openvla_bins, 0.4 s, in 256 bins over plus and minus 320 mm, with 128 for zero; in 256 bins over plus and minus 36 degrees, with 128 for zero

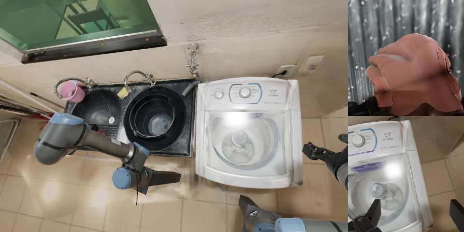R 496 106 563, 37 -20 91, 92 21 -33, 87. L -621 172 1393, 25 48 84, -13 88 -46, 72. Camera 1120, -28 -31 -91

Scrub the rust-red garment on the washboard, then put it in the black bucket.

128 128 128 128 128 128 255 128 130 127 128 128 128 95
